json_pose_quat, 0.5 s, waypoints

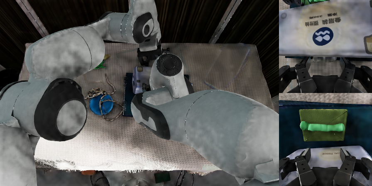R 522 -50 73, 16 1 -99, -7 100 0, 63. L 639 -38 70, -32 -27 -91, -7 96 -26, 63. Camera 201 4 851, 37 3 -93, 9 -100 1
{"right": {"position": [0.522, -0.050, 0.073], "rotation": [0.081, -0.037, 0.996, 0.002], "gripper": 0.063}, "left": {"position": [0.639, -0.038, 0.070], "rotation": [0.163, 0.016, -0.977, 0.134], "gripper": 0.063}}

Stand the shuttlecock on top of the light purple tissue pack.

{"right": {"position": [0.504, -0.075, 0.134], "rotation": [0.086, -0.035, 0.996, 0.001]}, "left": {"position": [0.655, -0.013, 0.107], "rotation": [0.142, 0.117, -0.977, 0.107]}}
